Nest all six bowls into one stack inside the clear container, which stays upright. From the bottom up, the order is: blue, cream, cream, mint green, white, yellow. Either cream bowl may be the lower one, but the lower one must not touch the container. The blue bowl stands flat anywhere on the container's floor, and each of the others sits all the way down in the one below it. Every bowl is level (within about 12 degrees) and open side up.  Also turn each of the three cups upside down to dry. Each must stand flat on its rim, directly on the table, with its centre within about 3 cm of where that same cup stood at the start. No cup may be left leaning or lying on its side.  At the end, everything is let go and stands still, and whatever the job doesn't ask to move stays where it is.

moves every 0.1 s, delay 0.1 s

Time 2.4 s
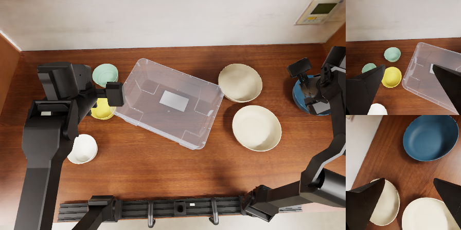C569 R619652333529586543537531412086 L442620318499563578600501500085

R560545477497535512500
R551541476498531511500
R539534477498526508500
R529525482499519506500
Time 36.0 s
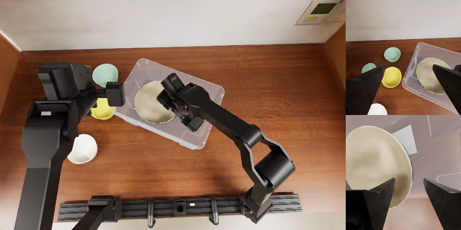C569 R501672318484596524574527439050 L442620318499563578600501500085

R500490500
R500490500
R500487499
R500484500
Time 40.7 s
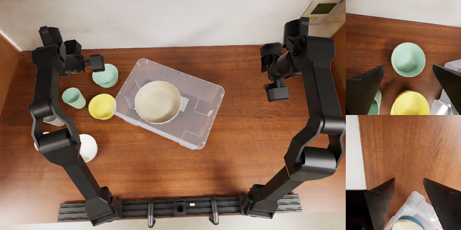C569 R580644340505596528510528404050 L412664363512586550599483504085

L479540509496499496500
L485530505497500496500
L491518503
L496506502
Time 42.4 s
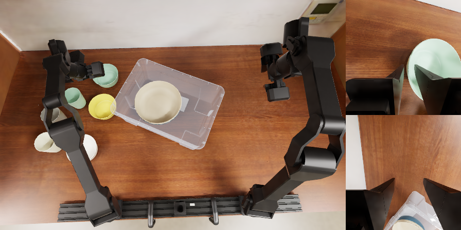C569 R580644340505596528510528404050 L405686370518587545597477506010

hold
hold
hold
L501495497
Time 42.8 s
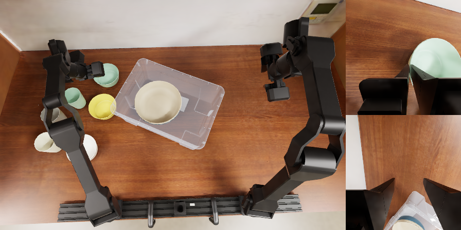C569 R580644340505596528510528404050 L405686370518587545597477506001

L502489495
L502486494
L502486494
L502487493
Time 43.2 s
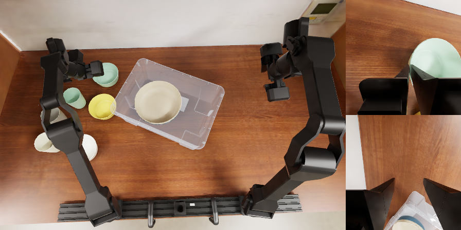C569 R580644340505596528510528404050 L406682368518587545597477506001

L501486493
L501486493
L501490495
L501495498
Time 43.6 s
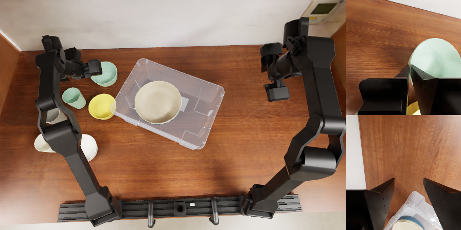C569 R580644340505596528510528404050 L407677365518587545597477507001

hold
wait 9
L503496501500499501499
L511483500501497502499
L525465499503494504499
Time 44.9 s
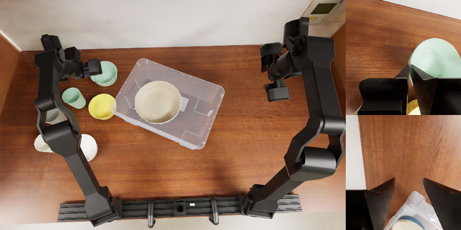C569 R580644340505596528510528404050 L407675365517588545597478507001

L537451495505491504499
L543441490508488504499
L546436483510486503499
L547436476512485502499
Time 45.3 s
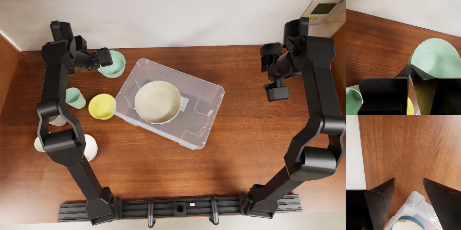C569 R580644340505596528510528404050 L422655363505584554597483518001

L544439470513486500499
L538446468513487498499
L529455469513488497499
L522467474511491497499
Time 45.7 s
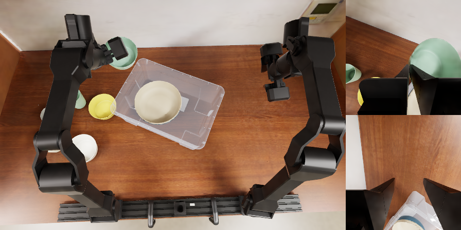C569 R580644340505596528510528404050 L440631352493574567592478533001

L512482483506495498499
L504493493502498499499
hold
hold
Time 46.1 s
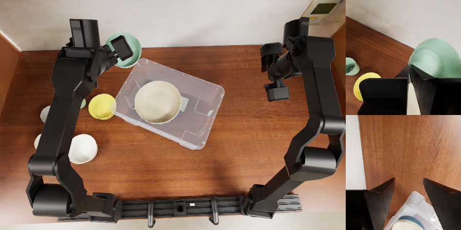C569 R580644340505596528510528404050 L444624347490568572589474537001

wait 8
L509514500497502502499
L533550496488510506499
L558587485478518512499
L568607471473524516499
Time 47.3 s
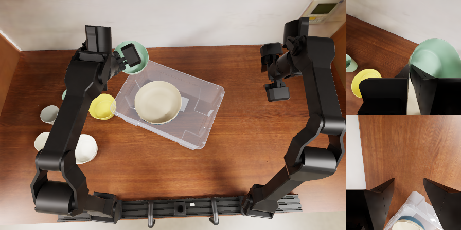C569 R580644340505596528510528404050 L452636345492575566593482532001

L558597461475523517499
L536564468484516512499
L515526485493507505499
L502504498
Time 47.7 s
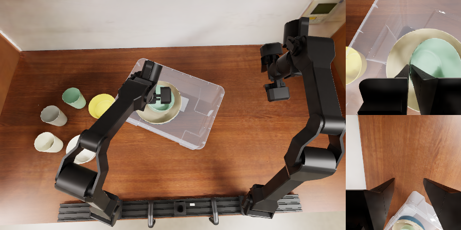C569 R580644340505596528510528404050 L471668331491590544600507506001

L500498501
hold
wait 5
L500506501
L501510502
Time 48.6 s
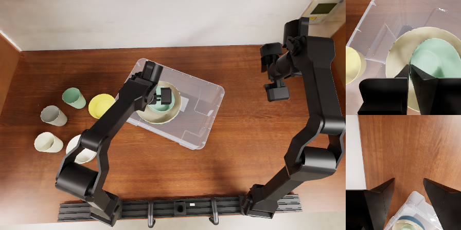C569 R580644340505596528510528404050 L471668331491590544600507506001

L501513501
L501508500500500500519
L500503500501500500519
L499501500500500500517
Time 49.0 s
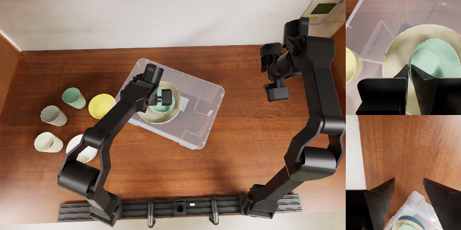C569 R580644340505596528510528404050 L472672332492589544600506506013

hold
hold
hold
hold
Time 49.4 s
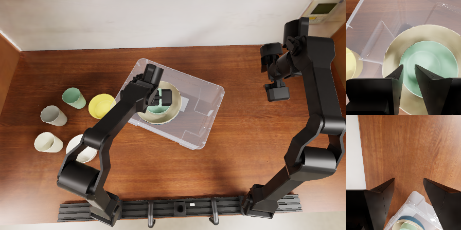C569 R580644340505596528510528404050 L472672332492589544600506506020

hold
L500494499500500500513
L500489499500500500513
L500484500500500500507
L500484500
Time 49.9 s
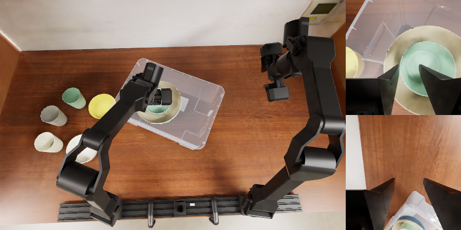C569 R580644340505596528510528404050 L472669332492589544600507506034

L500484500
L500485500
L499486500
L499492500
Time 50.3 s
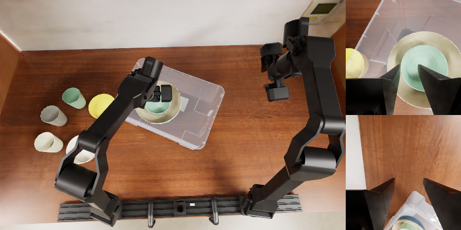C569 R580644340505596528510528404050 L472663332491590544600507506031

L500497500
hold
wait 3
L491497498501498501500
L467491491501494503500
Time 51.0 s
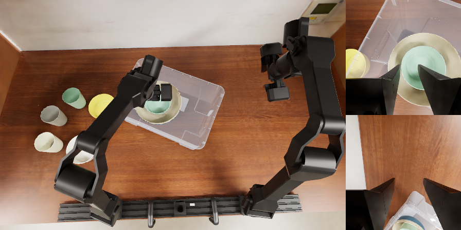C569 R580644340505596528510528404050 L471662332491589544600507506031

L437486479500490506500
L417483465499486508500
L411483451498483510500
L416486442498483510500
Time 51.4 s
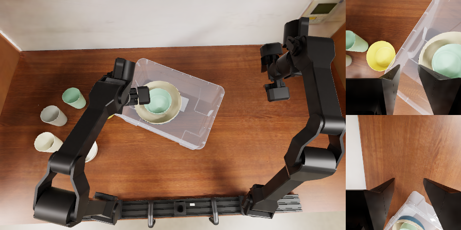C569 R580644340505596528510528404050 L446655322478588542597514521031

L430491441497484509500
L448495449497487507500
L470498466497492505500
L488500485499497502500
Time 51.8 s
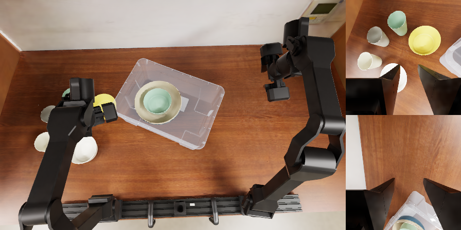C569 R580644340505596528510528404050 L421651301460586533588526539031

L498500497
hold
hold
hold
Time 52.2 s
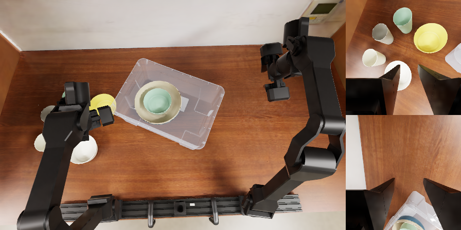C569 R580644340505596528510528404050 L420651298459586532587527540031

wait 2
L501530494493497495500
L504583476479490485500
L506597465475488482500
L505554476486492489500
L501512494497498497500
